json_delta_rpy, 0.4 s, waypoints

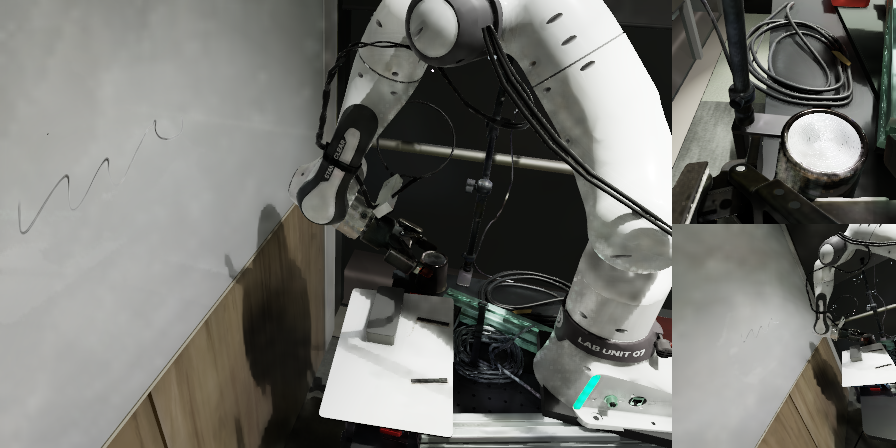R 263 -235 62, -90 -2 -44, -4 100 3, 84. Camera 228 593 683, 25 -80 -55, -96 -29 0

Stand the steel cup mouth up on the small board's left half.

{"arm": {"position": {"x": -4.0, "y": -1.5, "z": -3.5}, "rotation": {"roll": -1.7, "pitch": -1.4, "yaw": -0.4}, "grip": 0.26}}
